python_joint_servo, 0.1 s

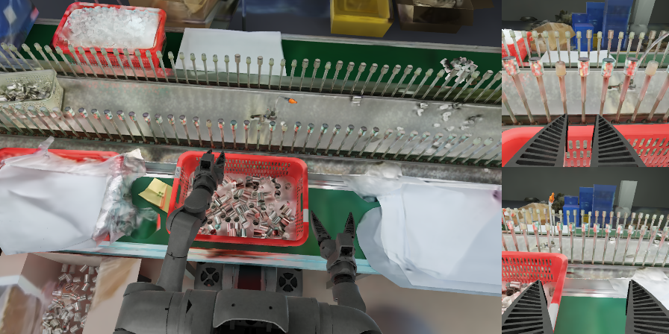R joints -144 3 9 -165 4 -25 7, 347 -256 286, 92 2 -40, 3 -100 3, 119. L joints 81 7 8 -137 -17 65 18, 579 167 228, 86 -4 -51, -5 -100 0, 37. Camera -7 11 1338, 44 1 -90, 7 -100 2
right.servo_j([-2.517, 0.059, 0.161, -2.885, 0.062, -0.430, 0.130])
right.gripper.move(0.119)
left.servo_j([1.410, 0.118, 0.145, -2.399, -0.303, 1.134, 0.323])
left.gripper.move(0.037)

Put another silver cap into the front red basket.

left.servo_j([1.329, 0.088, 0.186, -2.359, -0.266, 1.073, 0.365])
left.gripper.move(0.039)
